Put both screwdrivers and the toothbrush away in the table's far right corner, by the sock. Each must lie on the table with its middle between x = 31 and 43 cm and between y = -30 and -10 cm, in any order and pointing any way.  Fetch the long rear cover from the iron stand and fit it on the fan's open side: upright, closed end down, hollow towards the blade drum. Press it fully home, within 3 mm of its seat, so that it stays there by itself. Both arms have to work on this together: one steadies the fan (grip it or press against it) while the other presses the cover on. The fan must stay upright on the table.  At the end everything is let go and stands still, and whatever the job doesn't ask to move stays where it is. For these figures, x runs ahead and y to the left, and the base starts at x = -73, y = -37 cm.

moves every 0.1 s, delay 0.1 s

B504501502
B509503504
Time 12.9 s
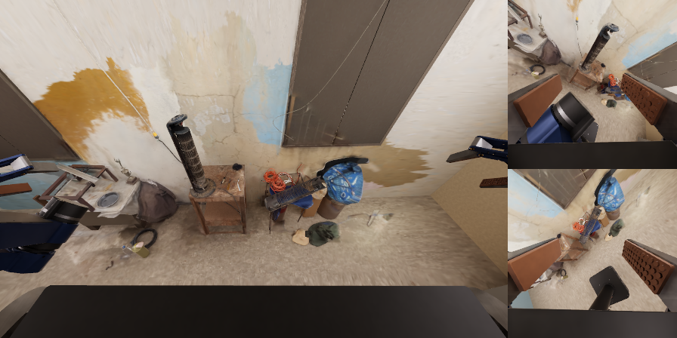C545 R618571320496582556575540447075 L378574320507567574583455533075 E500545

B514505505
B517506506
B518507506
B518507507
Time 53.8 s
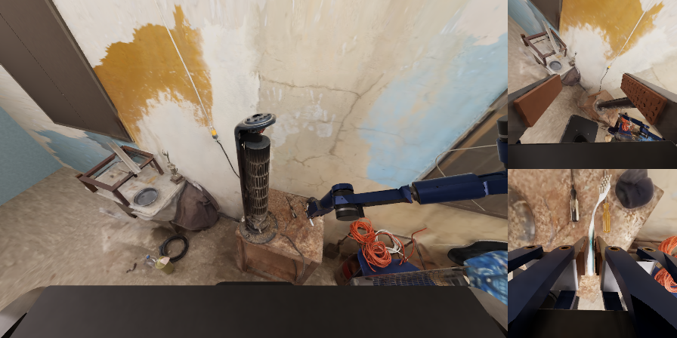C545 R569693360497597526599499515008 L379520320507567574583455532075 E500545

R496501512
R497501512500499500493
R497503512500498501493
R497504513500498500493
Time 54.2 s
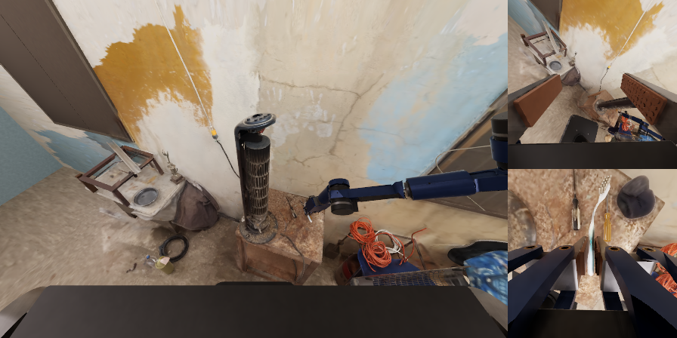C545 R568694365496597525598500518008 L379520320507567574583455532075 E500545

R497504510500498500493
R496504510
R497504512500499500493
R497504510500498500493
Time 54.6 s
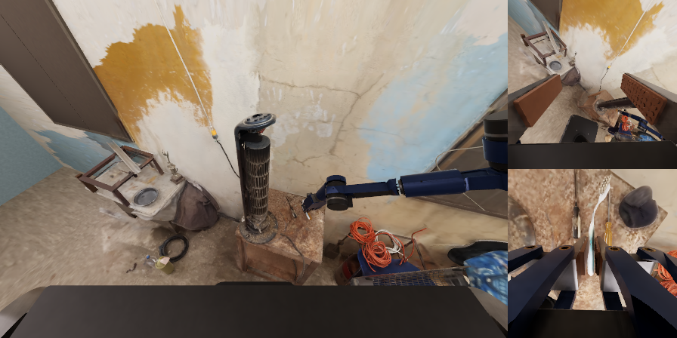C545 R567696370495597525598500521008 L379520320507567574583455532075 E500545

R497505509
R498507510500498500493
R498506508
R498506508500499500493
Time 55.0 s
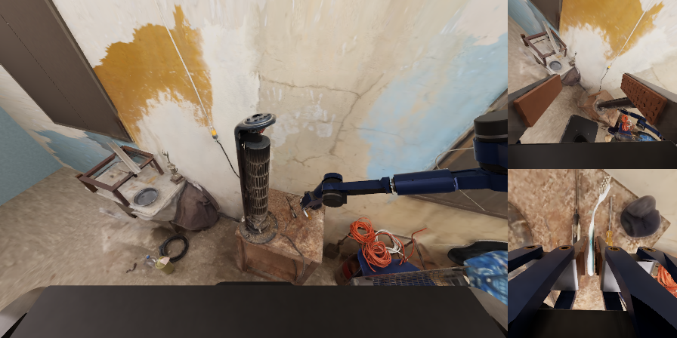C545 R566698374494597525597500524008 L379520320507567574583455532075 E500545

R497508509500498500493
R498506508
R498507507500498500493
R497510507
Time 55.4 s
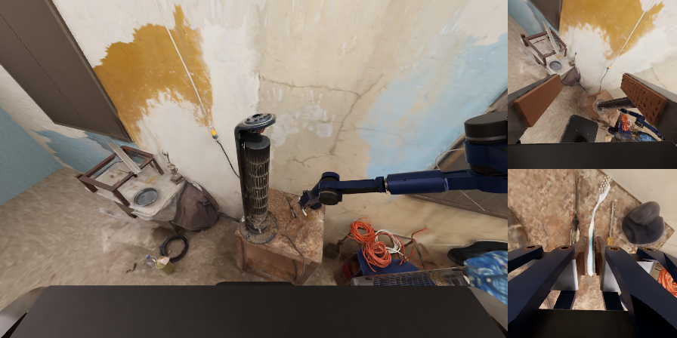C545 R565701378494597525597500526008 L379520320507567574583455532075 E500545

R499507504500499500493
R498507504500498500493
R498510506500497500493
R498507504
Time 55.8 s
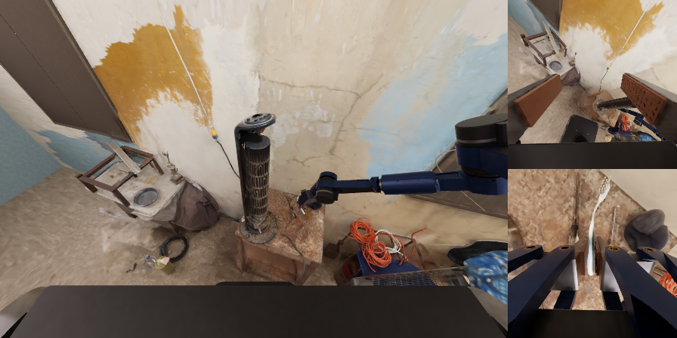C545 R564704381493596525596500529008 L379520320507567574583455532075 E500545

R499508502
R499512502
R499514502
R499514502
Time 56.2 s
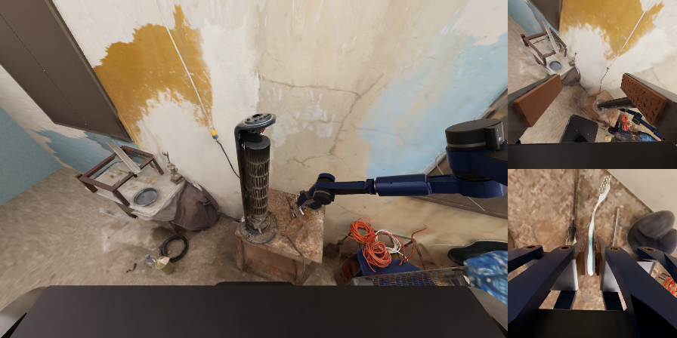C545 R564708382492596525595500530008 L379520320507567574583455532075 E500545

R499511500
R499510499
R499506500500500500514
R500501500500500500513
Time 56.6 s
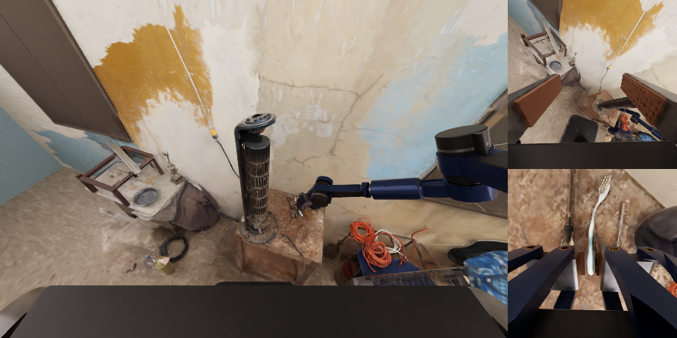C545 R563713383492597525595500530008 L379520320507567574583455532075 E500545

R500500500500500500511
hold
hold
hold
